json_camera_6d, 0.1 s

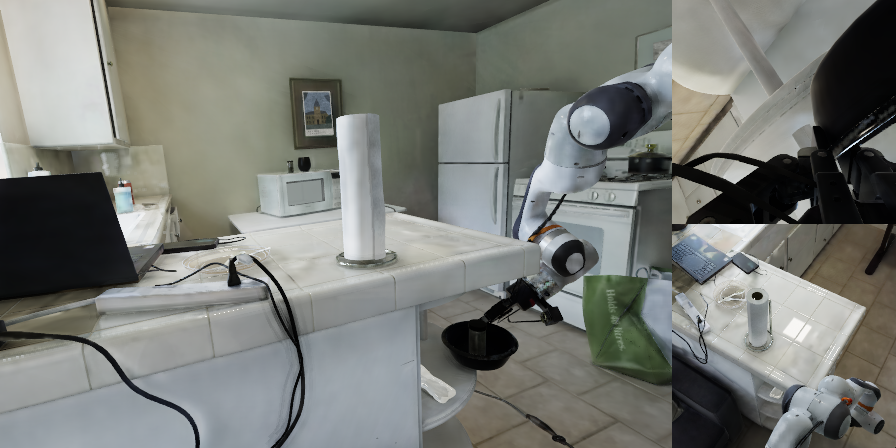R 392 275 995, -79 60 11, -37 -33 -87, 11. Camera 539, -7 -98 -19
{"arm": {"position": [0.392, 0.275, 0.995], "rotation": [0.485, 0.730, -0.481, -0.372, -0.325, -0.869], "gripper": 0.011}}

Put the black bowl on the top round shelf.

{"arm": {"position": [0.352, 0.259, 0.981], "rotation": [0.472, 0.729, -0.495, -0.378, -0.340, -0.861], "gripper": 0.000}}
